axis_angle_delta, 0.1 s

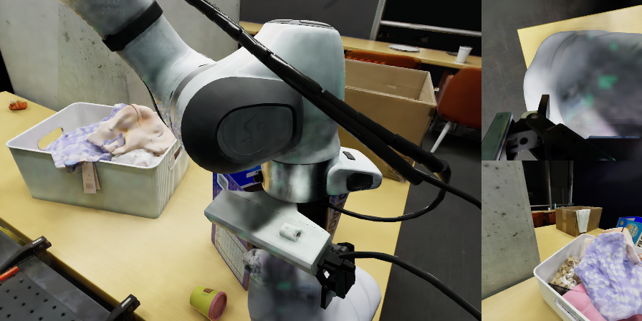R 461 -370 170, -2 -16 -99, 13 98 -16, 88. Camera 167 -445 558, 72 44 -53, 55 -83 5

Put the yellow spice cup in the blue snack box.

position: 0.0 0.1 0.6; rotation: -0.42 -0.90 -0.09 0.3; gripper: 8.8
